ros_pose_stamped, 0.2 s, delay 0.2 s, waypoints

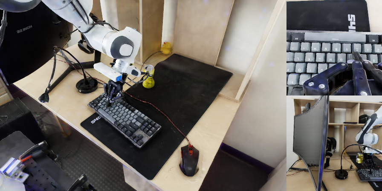R 490 23 46, -51 9 -86, 13 99 2, 0. Camera 86 -467 633, 61 44 -66, 58 -82 -1
pose: {position: {x: 0.4904, y: 0.0230, z: 0.0465}, orientation: {x: -0.062, y: -0.961, z: -0.027, w: 0.267}}
gripper: {position: 0.0000}

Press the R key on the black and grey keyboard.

pose: {position: {x: 0.4971, y: 0.0204, z: 0.0605}, orientation: {x: -0.065, y: -0.964, z: -0.021, w: 0.258}}
